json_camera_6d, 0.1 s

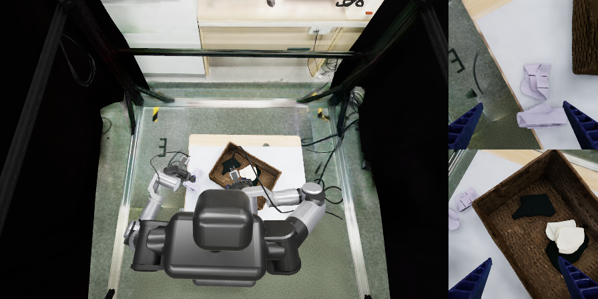R 62 181 1203, -20 -21 96, 92 -38 11, 84. L -228 135 1319, 21 -8 97, 88 44 -16, 103. Camera 1432, -1 -31 -95
{"right": {"position": [0.062, 0.181, 1.203], "rotation": [-0.336, -0.902, -0.272, 0.920, -0.376, 0.109], "gripper": 0.084}, "left": {"position": [-0.228, 0.135, 1.319], "rotation": [0.420, -0.892, -0.168, 0.882, 0.445, -0.156], "gripper": 0.103}}

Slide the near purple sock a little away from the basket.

{"right": {"position": [0.062, 0.182, 1.203], "rotation": [-0.336, -0.902, -0.272, 0.920, -0.375, 0.109], "gripper": 0.085}, "left": {"position": [-0.230, 0.132, 1.311], "rotation": [0.419, -0.891, -0.174, 0.882, 0.445, -0.155], "gripper": 0.103}}
